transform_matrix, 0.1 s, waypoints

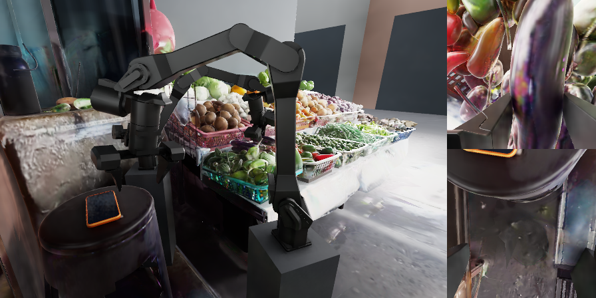R -191 -21 115, -12 18 -98, 99 -10 -14, 86. L 388 22 95, 37 1 -93, -91 -18 -36, 30. Camera -388 -464 343, 70 64 -32, 67 -74 -1
right matrix: 0.123 0.985 -0.118 -0.191 0.978 -0.100 0.181 -0.021 0.167 -0.138 -0.976 0.115; gripper: 0.086
left matrix: 0.170 -0.914 0.368 0.388 -0.984 -0.179 0.010 0.022 0.057 -0.364 -0.930 0.095; gripper: 0.030

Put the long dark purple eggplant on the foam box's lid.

right matrix: 0.123 0.985 -0.122 -0.191 0.978 -0.100 0.182 -0.021 0.167 -0.142 -0.976 0.115
left matrix: 0.086 -0.906 0.415 0.358 -0.985 -0.139 -0.100 0.017 0.149 -0.400 -0.904 0.148; gripper: 0.024
